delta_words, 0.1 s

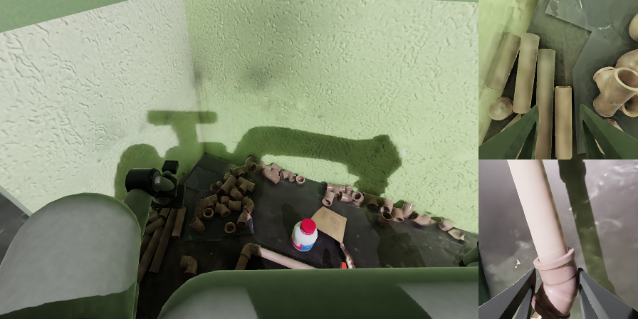R 531 608 100, 27 88 -39, -85 41 34, 40. L -221 603 407, 0 92 40, 100 2 -3, 40. Base. Camera 694, -1 71 70, 100 1 0

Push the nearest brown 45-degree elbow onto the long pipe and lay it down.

R right 1 down 6 near 1 tipaway 0 close 40 L right 1 down 7 near 1 tipnear 3 close 1 B500500500
